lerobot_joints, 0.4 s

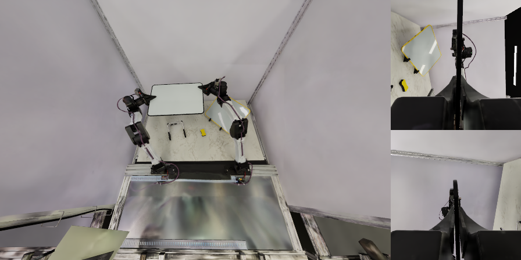R joints 16 133 129 4 -33 83, 580 -2 356, 64 77 3, 10 -5 -99, 5. L joints 27 119 96 42 78 -104, 493 360 339, 62 -78 7, -10 1 100, 4. Camera -165 16 949, 50 2 -86, 1 -100 -2
{"right_j1.pos": 16.4, "right_j2.pos": 132.8, "right_j3.pos": 129.2, "right_j4.pos": 4.0, "right_j5.pos": -32.7, "right_j6.pos": 83.2, "right_grip.pos": 6, "left_j1.pos": 26.6, "left_j2.pos": 118.8, "left_j3.pos": 95.8, "left_j4.pos": 42.0, "left_j5.pos": 78.0, "left_j6.pos": -104.0, "left_grip.pos": 5}

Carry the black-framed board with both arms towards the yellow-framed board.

{"right_j1.pos": 16.4, "right_j2.pos": 132.3, "right_j3.pos": 129.8, "right_j4.pos": 5.8, "right_j5.pos": -32.3, "right_j6.pos": 84.7, "right_grip.pos": 0, "left_j1.pos": 26.8, "left_j2.pos": 117.5, "left_j3.pos": 95.3, "left_j4.pos": 42.0, "left_j5.pos": 77.1, "left_j6.pos": -103.9, "left_grip.pos": 0}
